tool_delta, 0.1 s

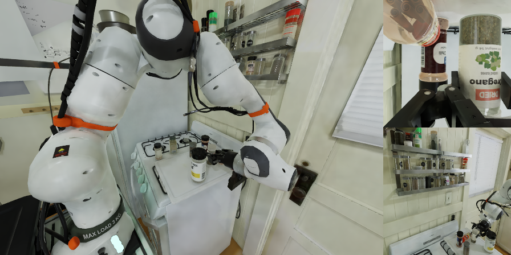R 105 350 543, -55 25 80, -82 2 -57, 43. Camera 500, 0 36 93, 100 -1 0

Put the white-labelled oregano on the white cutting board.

R517496500497502502461
